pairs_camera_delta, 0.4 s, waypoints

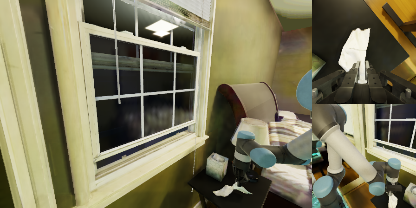R 470 446 712, -1 98 19, -7 19 -98, 9. Camera 718, 0 -98 -20

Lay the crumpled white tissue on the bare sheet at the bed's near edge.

position x=+6 y=-15 z=-2 rotation rx=+0.5 ry=+0.1 rz=+0.0 grip=-9
